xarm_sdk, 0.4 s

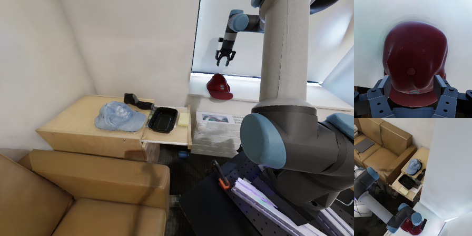R 677 -411 245, 1 -1 -100, -50 -87 1, 57. Camera 73 411 500, 62 -45 -64, -55 -83 5
arm.set_servo_cartesian([676.7, -410.6, 245.0, 179.6, -0.6, -29.9])
arm.set_gripper_position(569)

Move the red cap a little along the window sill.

arm.set_servo_cartesian([674.7, -408.3, 211.3, 179.9, 0.0, -28.3])
arm.set_gripper_position(426)
